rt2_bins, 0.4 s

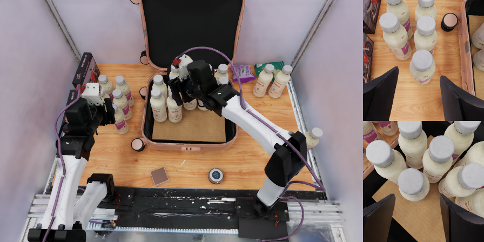R 354 45 271, 61 61 -51, 71 -71 0, 59. L 264 322 247, 92 5 -39, 6 -100 -1, 57. Camera -189 -25 961, 51 6 -86, 10 -100 -2

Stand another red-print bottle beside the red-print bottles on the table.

0 128 128 127 128 127 129 84 128 128 128 128 128 128 89
